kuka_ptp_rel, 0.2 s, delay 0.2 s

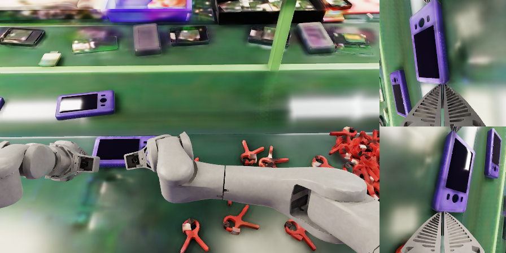R joints -26 -14 -87 -96 -27 -68 50, 607 83 28, 57 13 -81, 79 19 58, 3. L joints 23 78 88 -121 5 36 -31, 593 303 30, 58 -6 -82, -81 11 -58, 2. Camera 28 4 813, 67 -1 -75, -2 -100 0

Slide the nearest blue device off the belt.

R: PTP_REL {A1 -0.52, A2 -1.75, A3 0.80, A4 -1.64, A5 -1.92, A6 0.49, A7 1.71}
R: GRIP(2.6)
L: PTP_REL {A1 -0.24, A2 1.19, A3 -0.08, A4 0.47, A5 -0.20, A6 -1.74, A7 -0.06}
L: GRIP(17.9)
